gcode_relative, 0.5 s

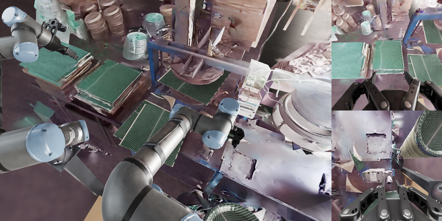R 369 -466 215, 0 -1 -100, -100 0 0, 37. L 370 370 462, 48 2 -88, 1 -100 -2, 88. Camera -128 -456 1061, 54 29 -79, 47 -88 0

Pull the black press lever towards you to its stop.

T1 G91 G1 X-6.2 Y-0.2 Z-16.9 A0.0 B-2.6 C0.0 S37.3
